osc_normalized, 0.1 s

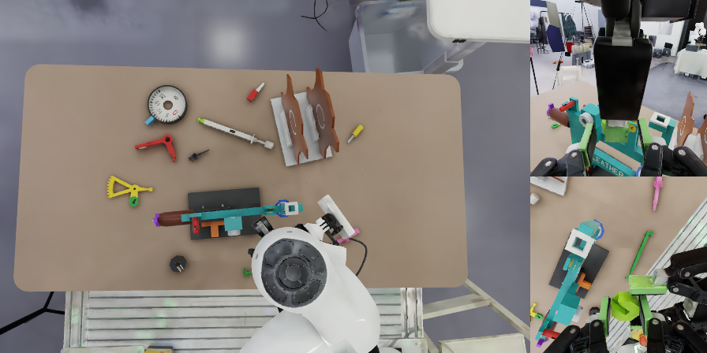R 395 -62 285, -4 -5 -100, -81 -58 7, 32. L 383 -71 277, 81 58 -6, 58 -80 17, 46. Camera 476 10 1020, 8 -6 -99, 0 -100 6

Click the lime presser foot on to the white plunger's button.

[0.000, 0.000, 0.000, 0.000, 0.000, 0.000, 0.99, 0.013, 0.010, 0.001, 0.000, 0.000, 0.000, -0.14]
